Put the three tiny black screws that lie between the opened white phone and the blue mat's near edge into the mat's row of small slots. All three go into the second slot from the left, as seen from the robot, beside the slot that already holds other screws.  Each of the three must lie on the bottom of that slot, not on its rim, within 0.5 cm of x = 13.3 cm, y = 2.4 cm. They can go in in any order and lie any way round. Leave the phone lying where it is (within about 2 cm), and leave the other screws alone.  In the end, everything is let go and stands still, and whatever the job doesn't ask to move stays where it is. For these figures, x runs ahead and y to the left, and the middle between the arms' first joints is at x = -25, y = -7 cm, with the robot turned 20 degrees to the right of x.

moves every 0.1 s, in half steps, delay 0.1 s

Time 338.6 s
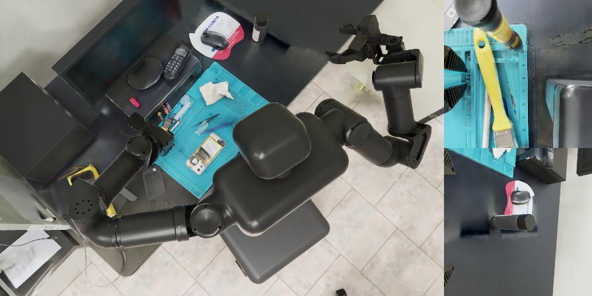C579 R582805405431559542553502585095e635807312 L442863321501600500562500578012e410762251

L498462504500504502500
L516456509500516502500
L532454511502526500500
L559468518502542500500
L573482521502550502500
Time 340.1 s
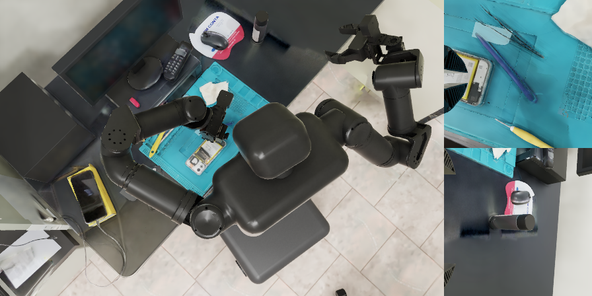C579 R582805405431559542553502585095e635807312 L490853330500600500591500459012e426754300

L555518514500536500500
L542526512500524500500
L522530505500512500500e517540517
L510528502e506544504
L504522502
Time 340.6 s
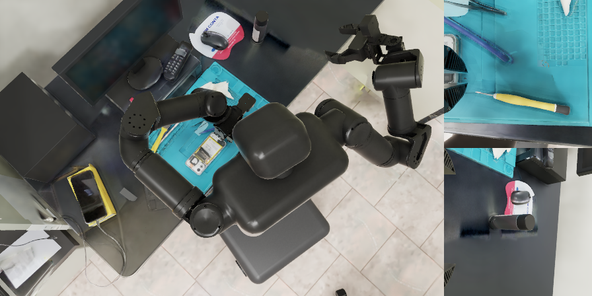C579 R582805405431559542553502585095e635807312 L500858332500600500578500438012e435758310

L502512502
L500504502
hold
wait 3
L500504504
L502508504
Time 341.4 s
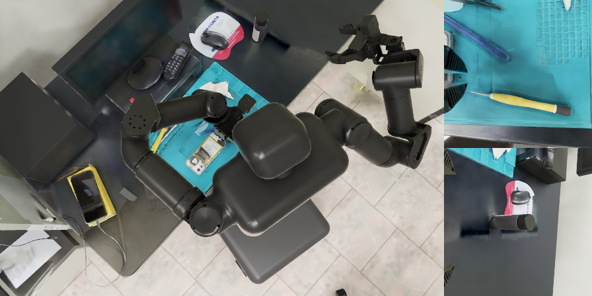C579 R582805405431559542553502585095e635807312 L501861333500600500578500438012e435762310

L502516502
L504520500
L504516498e500530496
L504510496e498530494
L502504496
